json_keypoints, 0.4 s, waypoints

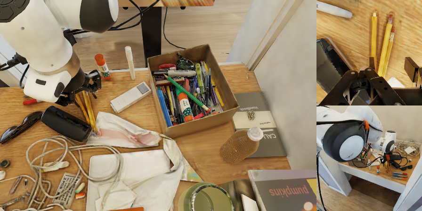R 644 -179 36, -7 -1 -100, -52 85 3, 51. Camera 928 43 553, -45 0 -89, -1 100 0
{"arm": {"points": [652.5, -177.4, 155.8, 662.6, -209.0, 35.2, 625.5, -148.8, 37.0]}}

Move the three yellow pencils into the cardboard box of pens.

{"arm": {"points": [659.5, -179.3, 134.6, 672.6, -213.2, 14.7, 635.1, -152.3, 14.8]}}
